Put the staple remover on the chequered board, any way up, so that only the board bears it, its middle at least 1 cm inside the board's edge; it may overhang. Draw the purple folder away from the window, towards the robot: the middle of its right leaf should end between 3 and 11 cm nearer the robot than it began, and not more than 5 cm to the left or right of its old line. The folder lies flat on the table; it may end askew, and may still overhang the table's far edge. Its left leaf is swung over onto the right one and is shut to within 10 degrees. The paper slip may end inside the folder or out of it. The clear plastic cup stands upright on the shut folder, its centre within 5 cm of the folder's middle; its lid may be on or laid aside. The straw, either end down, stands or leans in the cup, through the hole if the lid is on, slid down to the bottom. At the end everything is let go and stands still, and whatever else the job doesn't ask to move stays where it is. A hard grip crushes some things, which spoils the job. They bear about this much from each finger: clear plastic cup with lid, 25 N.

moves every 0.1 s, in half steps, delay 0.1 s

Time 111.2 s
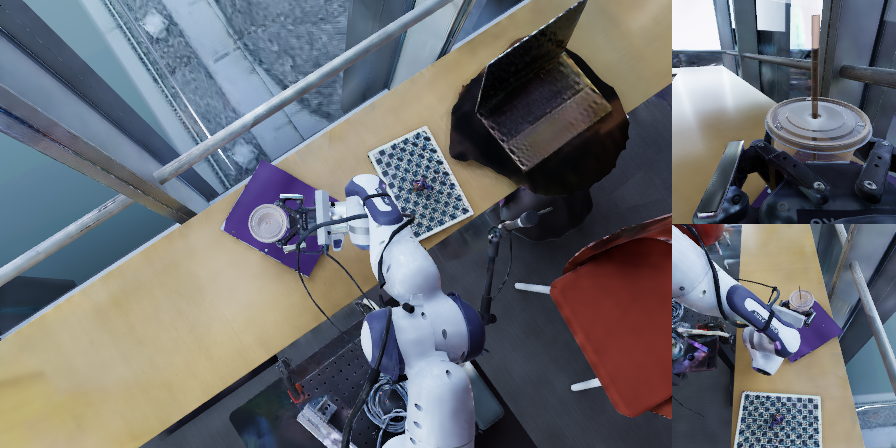C582 R450826302401509494494498600087e534725236

R535518523496496501500
R523530515496496501500
R508538509496494501500
R498540501494494500500
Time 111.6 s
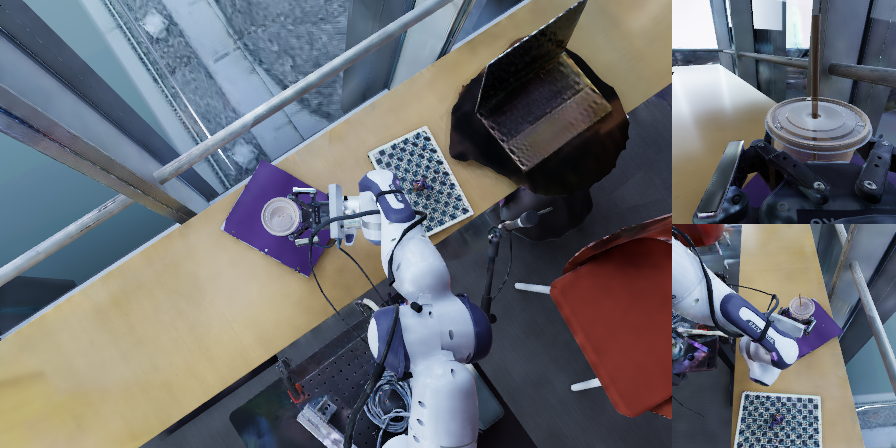C582 R456827305401509496496498600087e537727236

R492536500494494500500
R492532500496494501500
R491528502496494501500
R489526501496492501500
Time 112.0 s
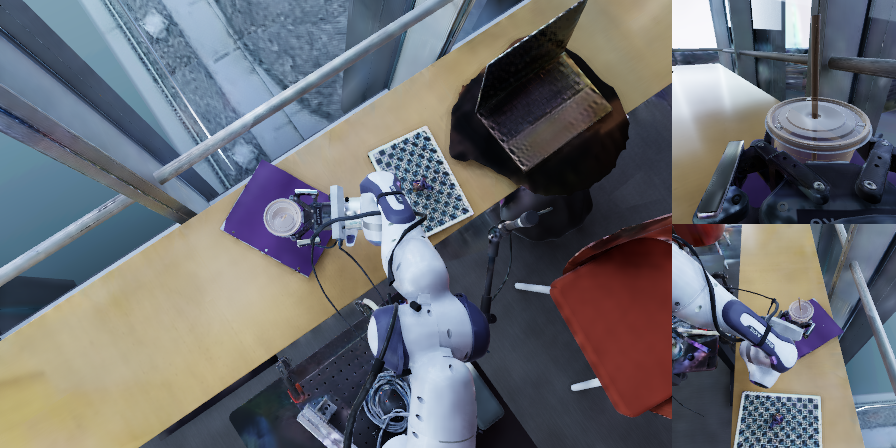C582 R457831305400509496496499600087e537730237

R492534500495492494500
R494540500496494486500
R500544500497494482500
R506550502497494476500
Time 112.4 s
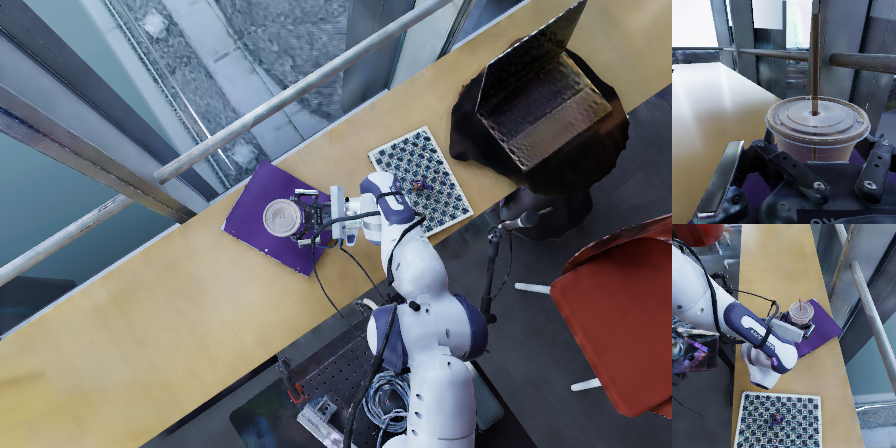C582 R458834305401512495495499600087e537732237

R524540503498494480500
R542526506496496484500
R558516507495496488500
R567506507496496493500
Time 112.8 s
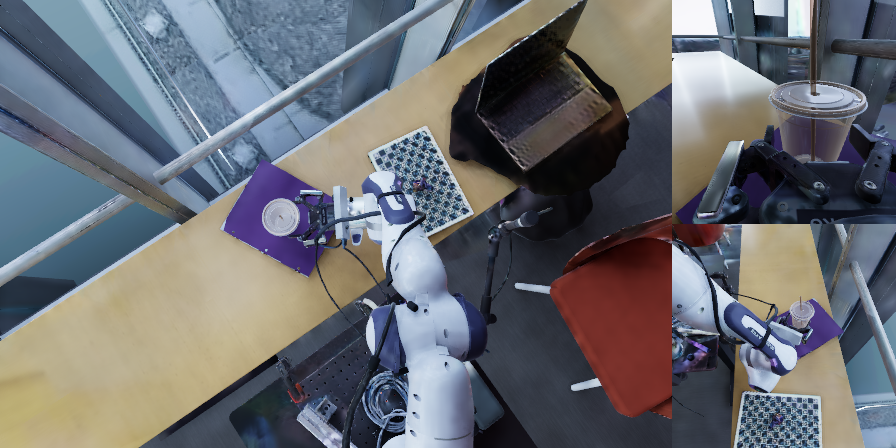C582 R463838306402517495494498600087e537732237

R567488506495496494500
R562472502494496498500
R551454497494496498500
R540440491492494498500
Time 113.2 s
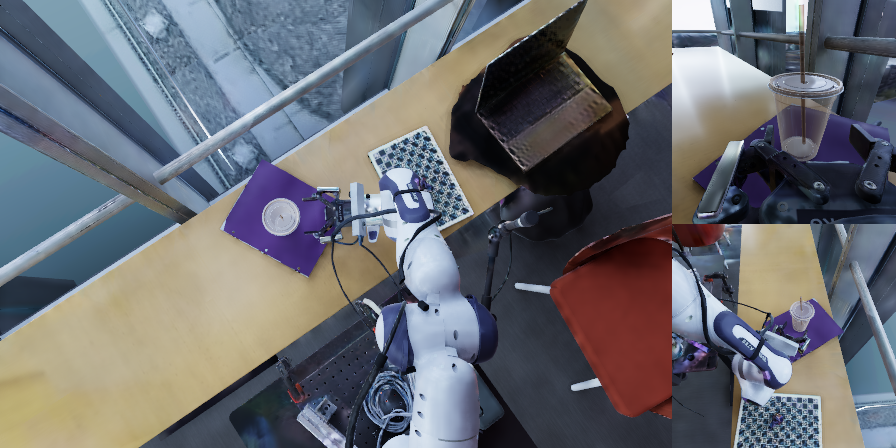C582 R475834309402518496495497600087e542729236

R521452485493494496500
R505470483493494496500
R496488480493494496500
R490500478492494498500
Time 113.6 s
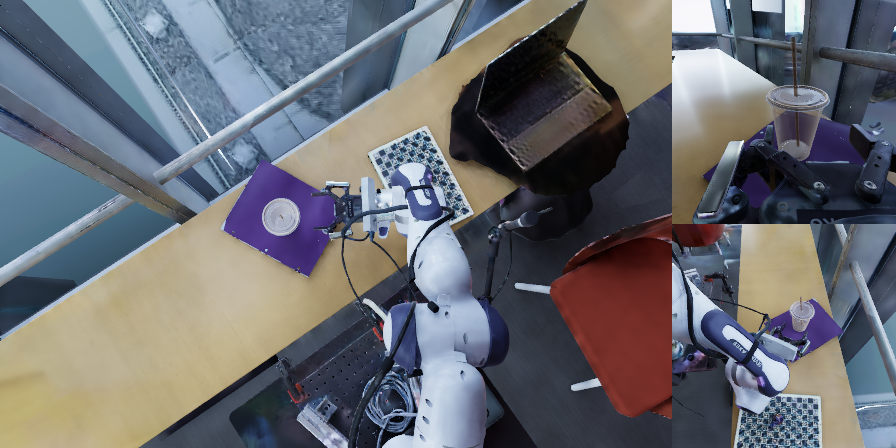C582 R478828310402518496495497600087e543725236

R492504479492494498500
R491504481492494498500
R491502487494496498500
R492498493
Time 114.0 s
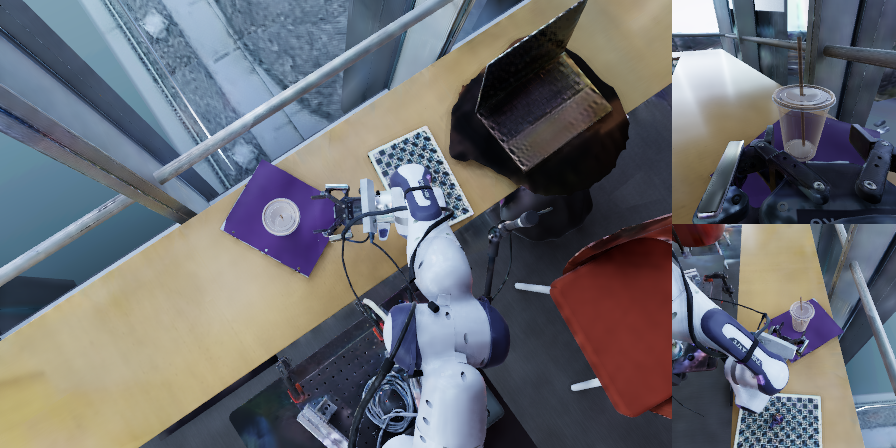C582 R477829307402519493493500600087e543724236

R494496498
R499498502
R501500504
R503502505
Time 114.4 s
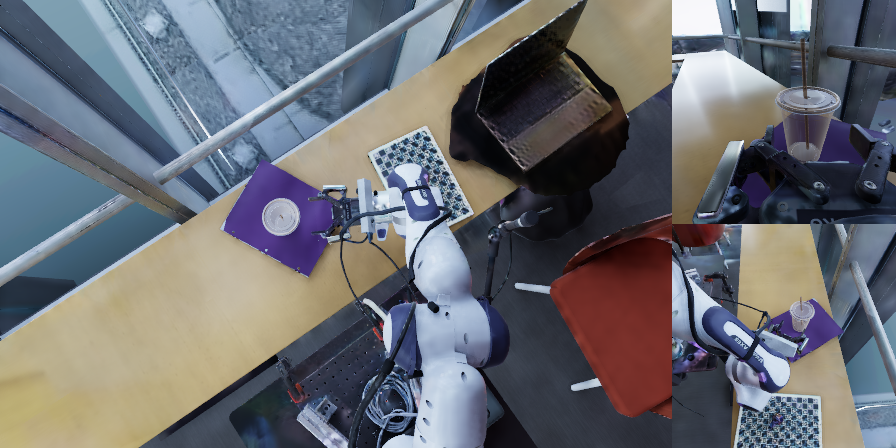C582 R477829307402519492492501600087e543724236

R503502503
R503504503
R501504502
hold
hold
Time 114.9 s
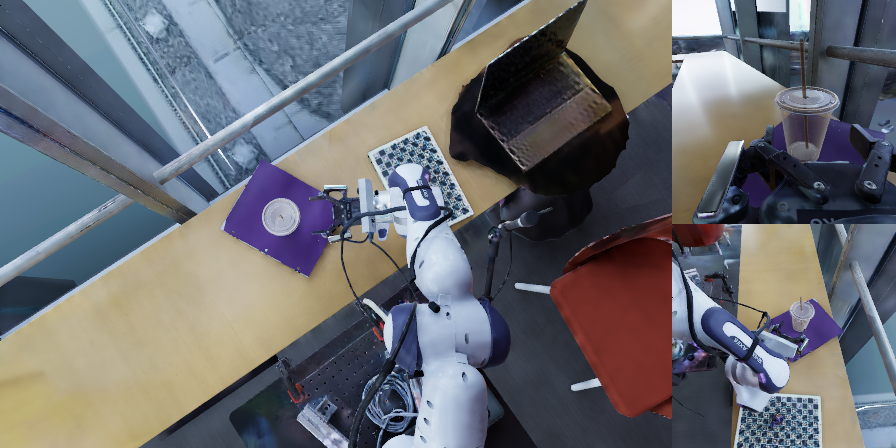C582 R477829307402518493493501600087e543724236

R499504502
hold
hold
hold
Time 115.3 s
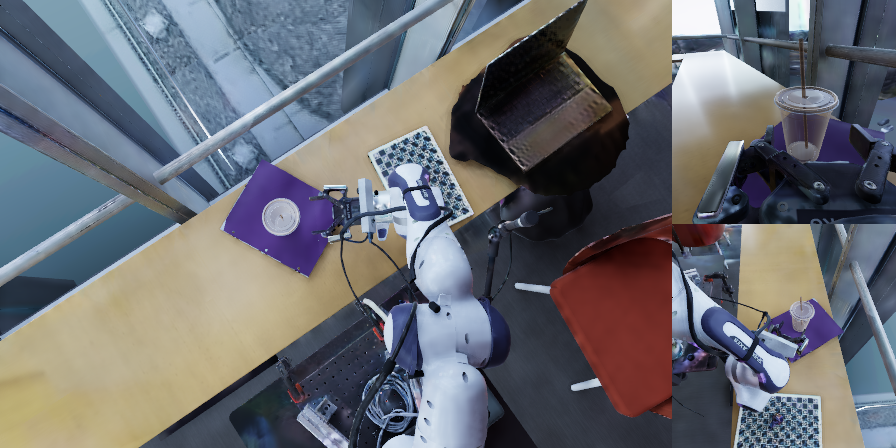C582 R477829307402519493493501600087e543724236

hold
hold
hold
hold
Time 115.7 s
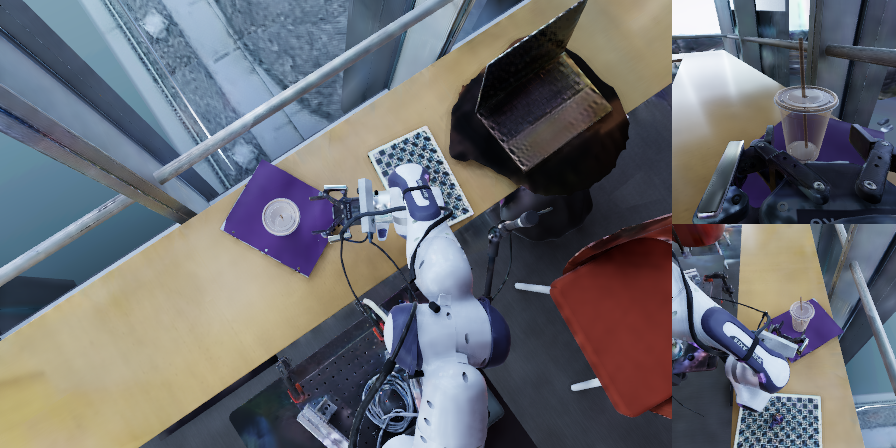C582 R477829307402519493493501600087e543724236

hold
hold
hold
hold
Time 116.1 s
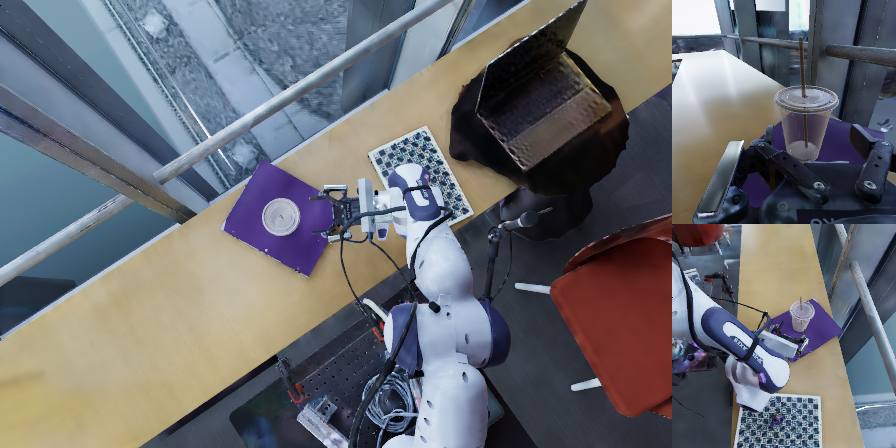C582 R477829307402519493493501600087e543724236

hold
hold
hold
hold
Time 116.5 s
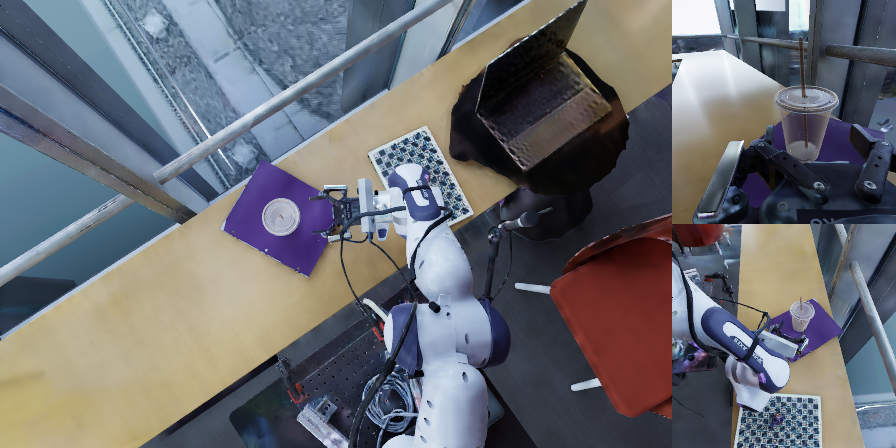C582 R477829307402519493493501600087e543724236

done
